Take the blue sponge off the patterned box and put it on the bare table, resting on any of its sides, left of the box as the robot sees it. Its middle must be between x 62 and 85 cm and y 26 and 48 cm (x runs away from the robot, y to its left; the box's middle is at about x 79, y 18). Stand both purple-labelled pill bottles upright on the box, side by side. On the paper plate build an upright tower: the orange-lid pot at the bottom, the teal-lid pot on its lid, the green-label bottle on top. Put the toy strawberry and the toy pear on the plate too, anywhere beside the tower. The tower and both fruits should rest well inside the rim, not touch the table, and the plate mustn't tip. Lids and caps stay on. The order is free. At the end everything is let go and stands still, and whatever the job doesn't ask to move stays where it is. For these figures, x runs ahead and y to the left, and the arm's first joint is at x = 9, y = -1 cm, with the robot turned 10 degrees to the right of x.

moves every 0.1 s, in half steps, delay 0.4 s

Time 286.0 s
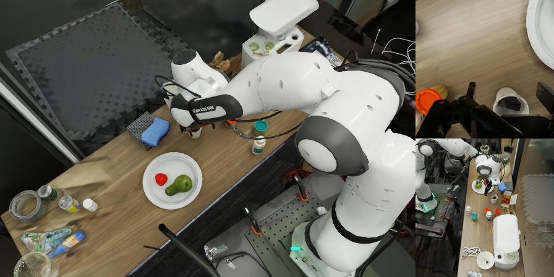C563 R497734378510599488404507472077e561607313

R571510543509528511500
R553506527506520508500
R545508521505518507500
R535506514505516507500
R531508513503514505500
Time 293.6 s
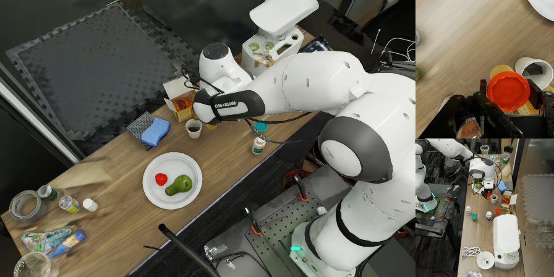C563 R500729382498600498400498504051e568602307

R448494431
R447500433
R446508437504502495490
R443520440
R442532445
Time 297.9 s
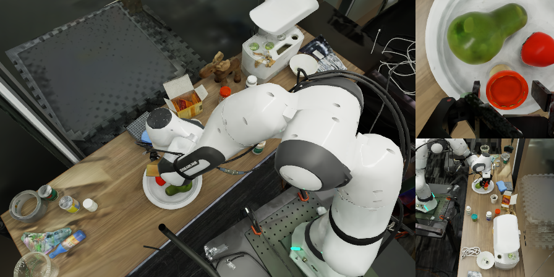C563 R467751349500600500400500505075e548611309

R495414527498516499500
R490410536497526497500
R481422550494534498500
R473438559494540498500
R467458566494544498500
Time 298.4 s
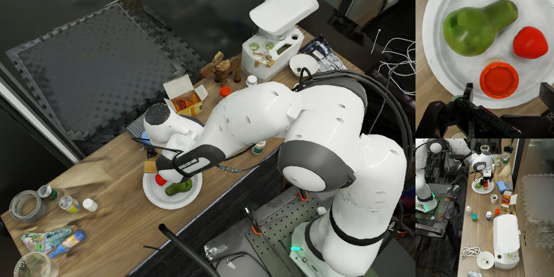C563 R464745352498600501400498506083e549610308

R460476571494546498500
R455494570491542498500
R455506564491538498500
R459512554491530498500
R465512544491524498500
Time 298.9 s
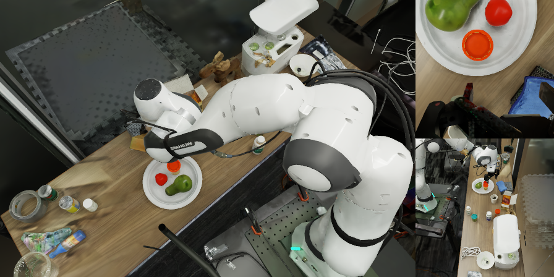C563 R460731365498600503405497530083e550610308

R471512533491520498500
R478510526493516499500
R484506515493510499500
R489508509493508499500
R491508508491506498500
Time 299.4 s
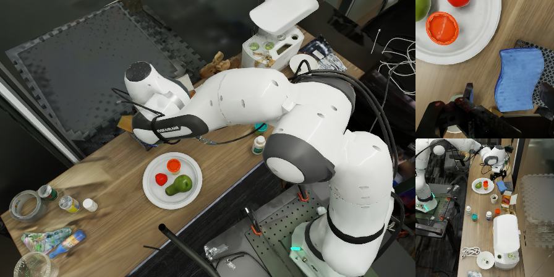C563 R453732376499600503412497547083e544616313

R491508508491504498500
R491510508491504498500
R492510509493504499500
R493510505493504499500
R497508500491504498500
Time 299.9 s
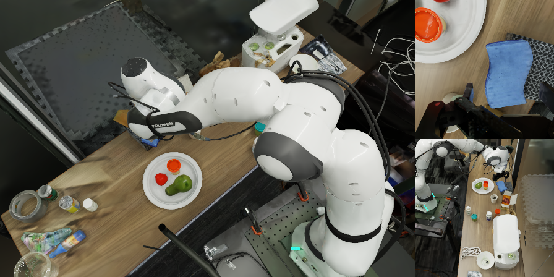C563 R451732380499600503414497550083e542619315

R498506496491504498500
R500504494491502498500
R501504493492502501500
R501504493492502501500
R502504494493502499500
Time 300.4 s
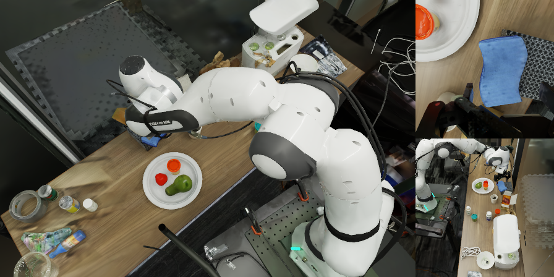C563 R450733382499600503414498551083e540621316

R501502496
hold
R497500497
hold
hold
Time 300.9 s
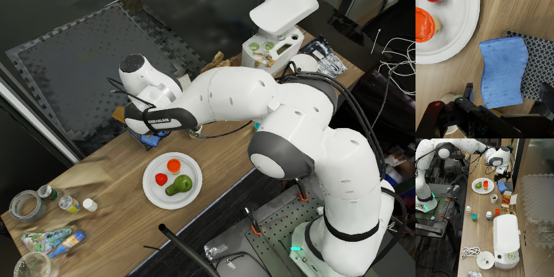C563 R450734382500600501415500553083e540621317

hold
hold
hold
R501516498500504500500
R500528497500508500500
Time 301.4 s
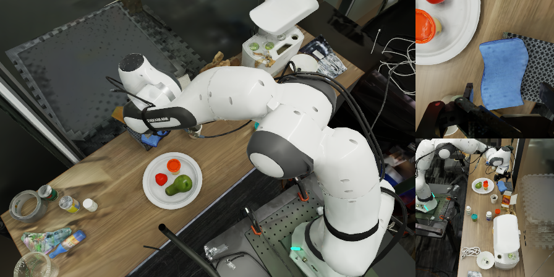C563 R450734381500600500415500552083e539622318

R500538497502510501500
R497538500502512501500
R496530502503512503500
R495524503505510504500
R493520505505508504500
R493520505505506504500
R495522506505506504500
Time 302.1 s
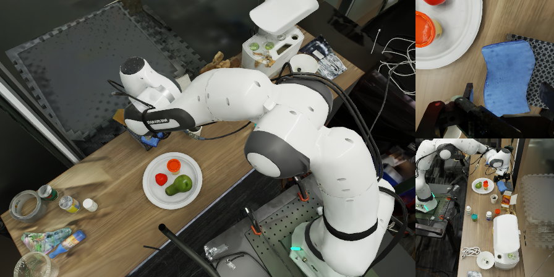C563 R450739380501600498416502555083e538623318

R495524506505506504500
R495518506506504502500
R495512506506504502500
R495506506506504502500
R495502506506504502500
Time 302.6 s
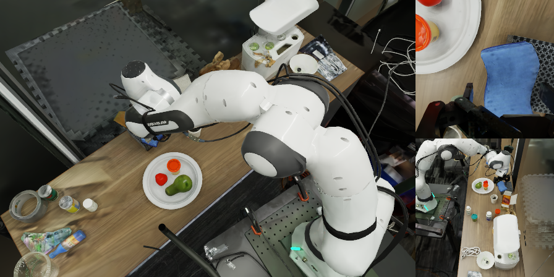C563 R450742380501600497417502556083e537625319

R493502508507504504500
R496502505506504502500
R500504503
R506504500
R506502500
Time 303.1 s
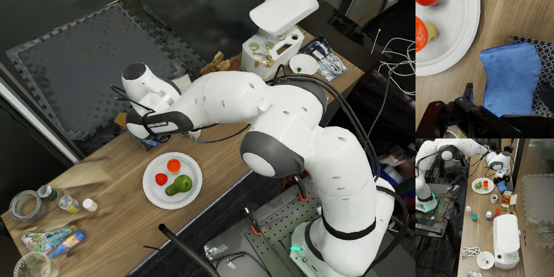C563 R449743381500600498417501556083e537626319

R506500500
R506498500
R504496501
R503496500
R503496500
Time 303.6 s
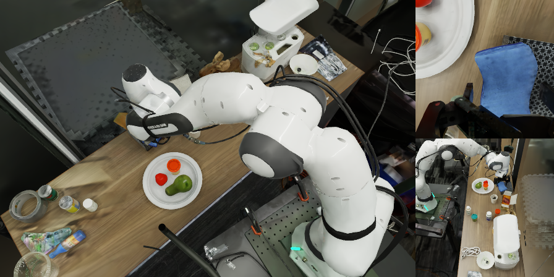C563 R449744381499600500418500557083e536626319

R501496498
R501496498
R501496498500500500460
R501496498500500500460
R501496498500500500460
R501496498499500502460
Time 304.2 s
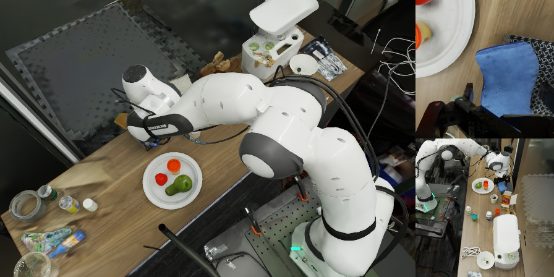C563 R449744381500600500418500557083e536626319

R503498497500500500460
R503500497500500500460
R495488493500500500460
R488476490500500500460
R470462479
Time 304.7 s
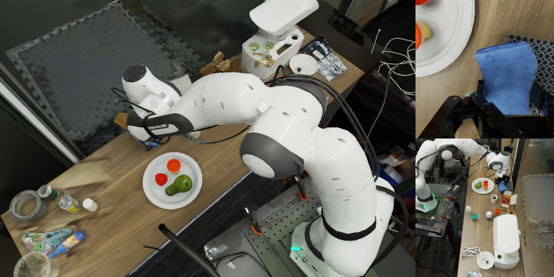C563 R449744381500600500418499557057e537625319

R457454471
R440454459
R430456453
R421468450
R418478451
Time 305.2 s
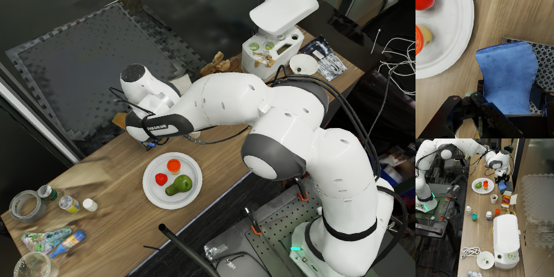C563 R447740379498600501418498557057e536624317

R413496454
R410514457
R411538460497498495490
R412554464
R421574472
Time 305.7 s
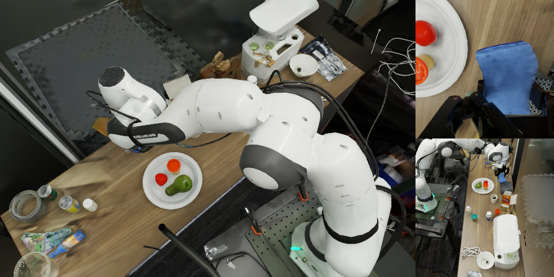C563 R434732368498600502418497557056e533625313

R432586478
R451570489
R462570499
R469564502
R472560502
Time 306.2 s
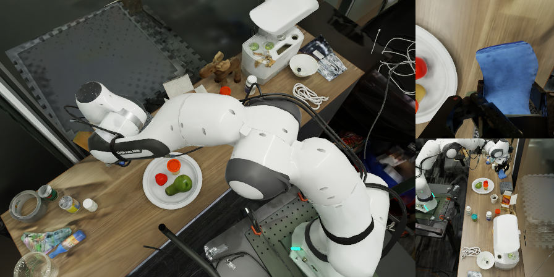C563 R422739359499600501417498556056e526633312

R475550502
R475546502
R476542503
R478540504
R479538506
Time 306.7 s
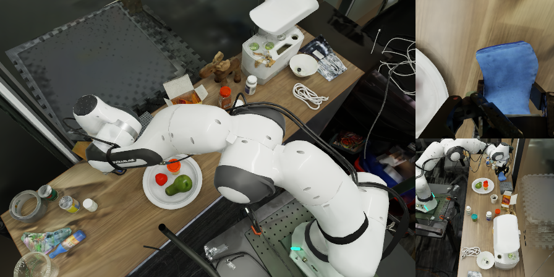C563 R419749358501600500417500556056e521641312

R482536506
R482536506
R482534506
R482532506
R482526506
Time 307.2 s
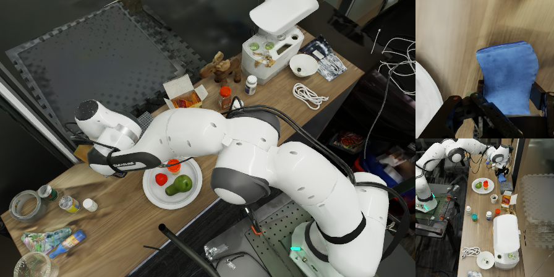C563 R418754358501600500417500556056e520644313

R482522506
R482518506
R483516504
R483514504
R483516504
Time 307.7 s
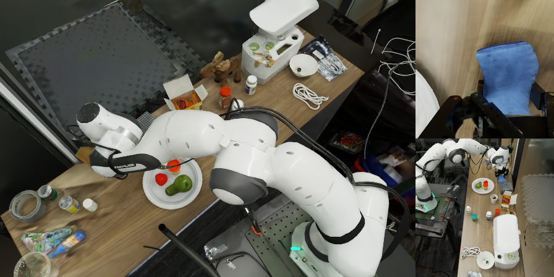C563 R418757358501600500417500556056e519646313

R486514504
R489512504
R493506502
hold
R501496498
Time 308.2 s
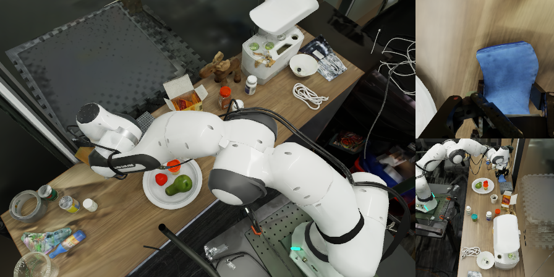C563 R417758358500600501417500556056e518647313

R504496498
R507496498
R507496498
R507498498
R508498497
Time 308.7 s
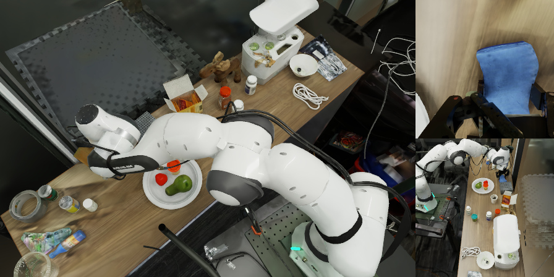C563 R415759359499600501417499556056e518650314

R507496498
R505496497
R504496498
R504496498
R504496498
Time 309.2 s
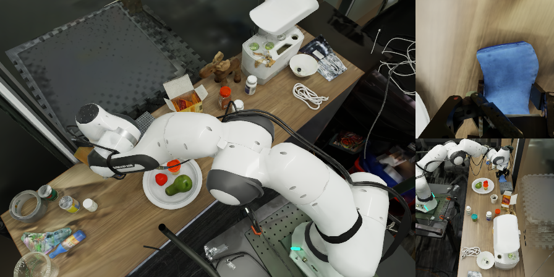C563 R415759359500600500418500557056e518650314

R503496500500500500527
R503496500500500500527
R503496500500500500527
R504496498500500500521
R506484500500498500512
R507472501
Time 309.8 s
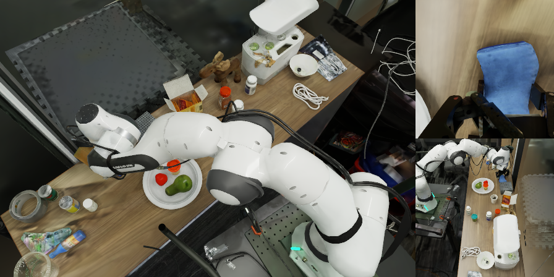C563 R416759359500600500418500557062e518649314

R516452506
R525436508500494500500
R542428515502486501500
R558424518503480500500
R575432523503476500490
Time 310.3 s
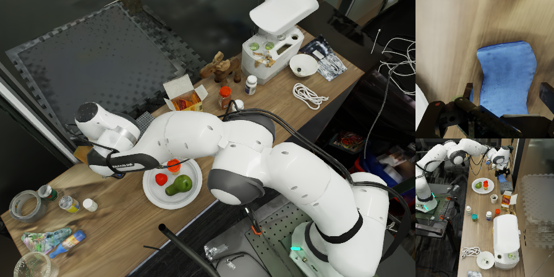C563 R416756359500600500418500557083e519647314

R585440524503472500490
R590452525502470501491
R591460526503468503500
R590468527503466505500
R589474529505466507500
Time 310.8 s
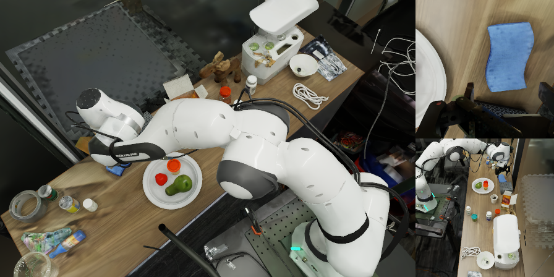C563 R424742363501600501413500548072e525636314

R590476530505464507500
R589478532506462505500
R588480533508460507500
R586480535508460507500
R586482535506460508500
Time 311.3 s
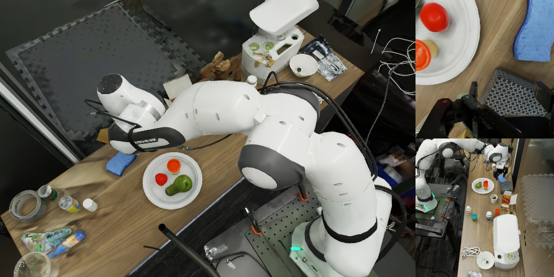C563 R441736369501600502405500531072e536623314

R585484536506460508500
R585484539506460508500
R582486542508458507500
R581486544509458508500
R580486542509458508500
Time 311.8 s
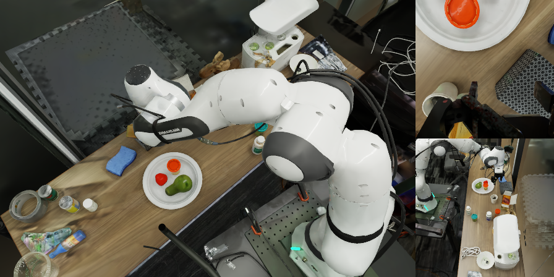C563 R459733375500600504400500508072e547614313

R578488544509458508500
R580488545509458508500
R579488547509460508500
R577490548509460508500
R574490548509462508500
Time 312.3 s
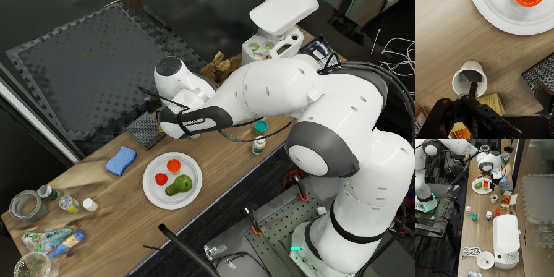C563 R476732382498600505402499483072e557608313

R573490547506462508500
R572490549506462508500
R570490550508464509500
R571492553508466509500
R571494553508466509500
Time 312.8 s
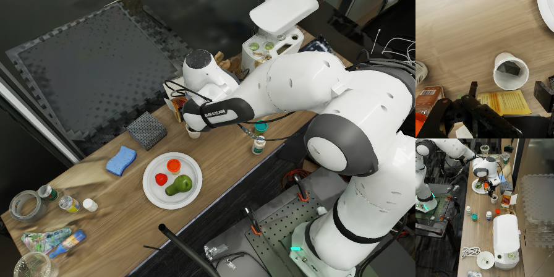C563 R494732389497600507409500459072e565605312

R571494556508468509500
R571496559508470509500
R568496559508472509500
R561496555509476508500
R548496552509480508500
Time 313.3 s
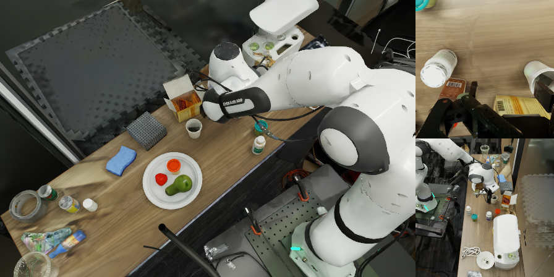C563 R510732396494600506420499440072e571603311

R536496547509484508500
R527496542509488508500
R522496542509490508500
R513494537508494507500
R508496536508496507500
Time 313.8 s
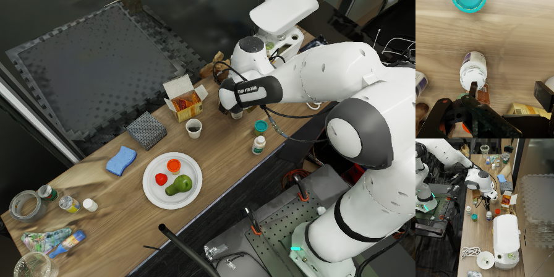C563 R524734402492600506430498429072e574603312

R507498535509498505500
R508500536509498505500
R510502538509498505500
R510502540508498507500
R509502539508500507500
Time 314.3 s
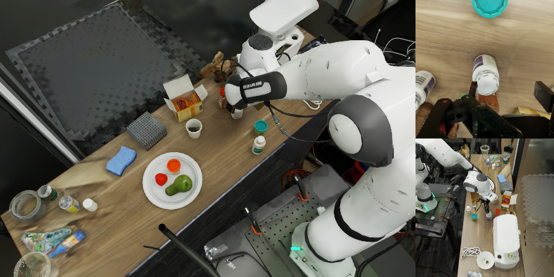C563 R528734404491599505433498426072e576603313

R503502539508500507500
R498500536509500505500
R494500534509500505500
R494500534509500505500
R494500534507500504500
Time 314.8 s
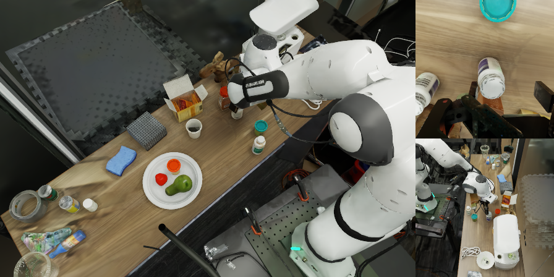C563 R531735405491599506434498425072e576603313

R494500534507500504500
R494502529505500504500
R493502523
R493502518
R492502512
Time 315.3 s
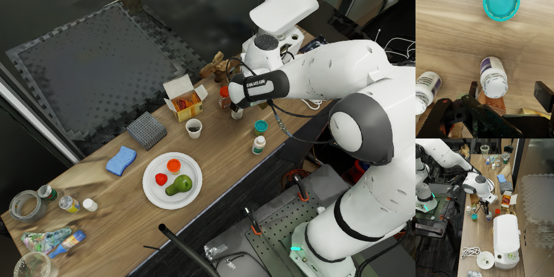C563 R531734406490599508434499425072e576603314

R493500505
R494500500
hold
R501498496
R503498497
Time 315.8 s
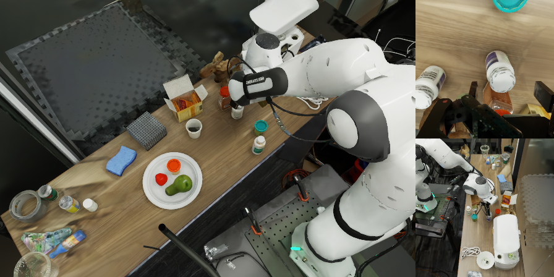C563 R530735409489599509434499425072e576604315

R503498497
R503498497
R501498496
R501498496
R501498496
R501498496
R500522500
R499542502
R499546502
R498554506
R495554509
R494550510
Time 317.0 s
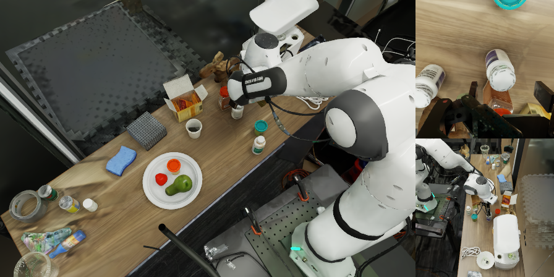C563 R530736409489599508434499425072e575605317

R494544510
R492532512
R492526512
R492522512
R490524512
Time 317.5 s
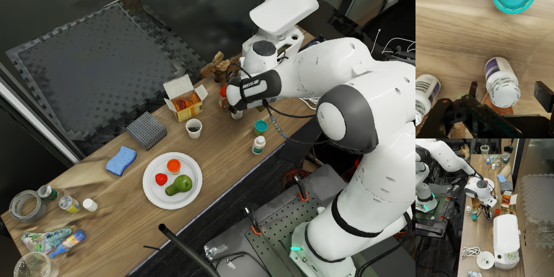C563 R530744409489599507434498425072e573607321

R490526512
R490528512
R491522511
R492516512
R492510512
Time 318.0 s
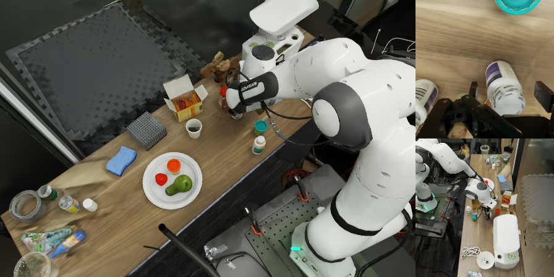C563 R530748409490599507434499425072e572609323

R491506511
R492506509
R492506509
R493506508
R495506506
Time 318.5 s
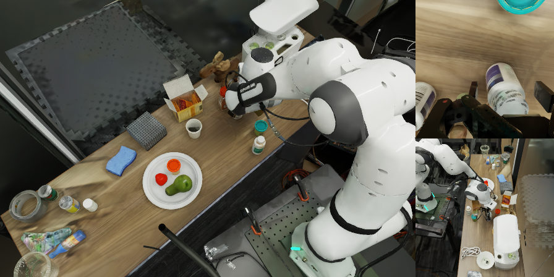C563 R530750409490599507434499425072e571610325

R497504503
hold
hold
hold
hold
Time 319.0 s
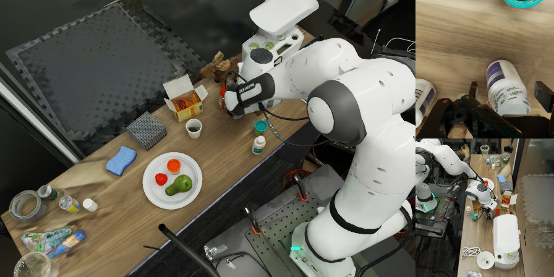C563 R529751410489599509434499425072e571610325

hold
hold
hold
hold
hold
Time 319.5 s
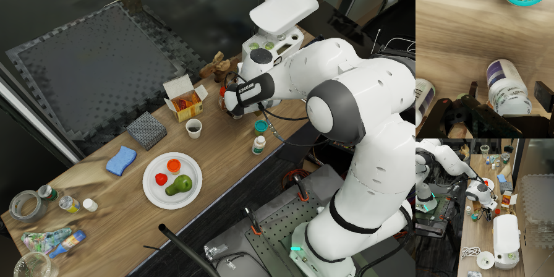C563 R529751410489599509434499425072e571610326

hold
R501498498500500500460
R501496498500500500460
R501496498500500500460
R501496498500500500460
R501496498500500500460
R501496498500500500460
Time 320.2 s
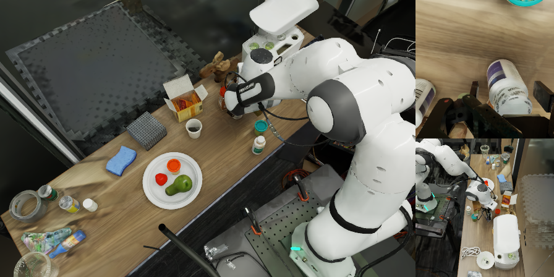C563 R529751410489599509434499425061e571610326

R501482498500500500460
R501468498500500500460
R500444497
R502426494
R504408490
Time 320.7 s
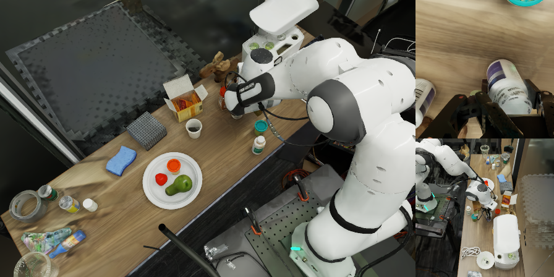C563 R529751410489599509434499425047e571610325

R505396488
R506392490
R508392488
R499396489
R489402488
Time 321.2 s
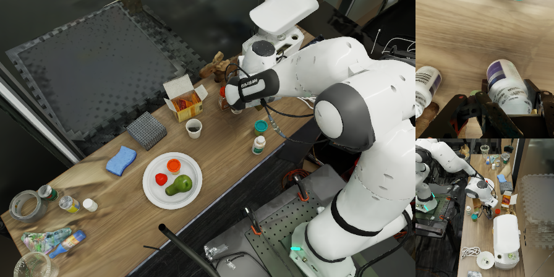C563 R528739412487599510434499424047e574606320

R468414485498506496490
R448426484498506496490
R428442480497506495490
R419454480497506495490
R415466482497506495490
